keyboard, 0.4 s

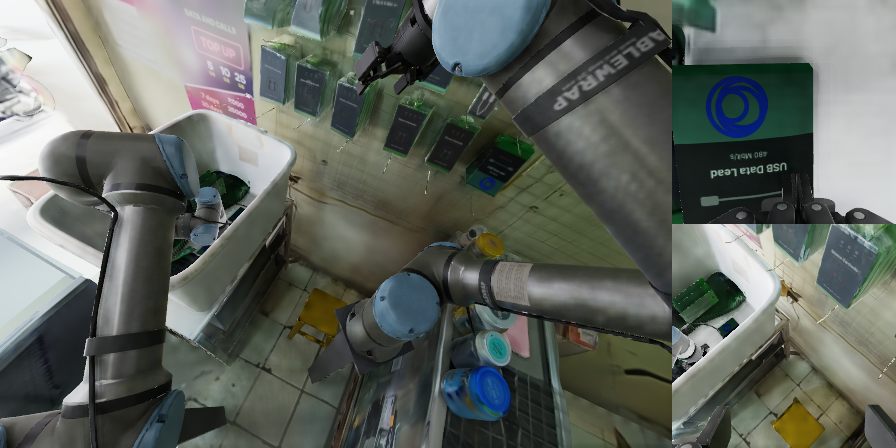R 129 227 515, -20 88 43, 92 2 40, 88. L -309 1001 562, 1 100 -1, 36 1 93, 4. Camera 663, 15 80 59, 98 -19 0

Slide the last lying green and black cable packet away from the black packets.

L> d1 f2 w2
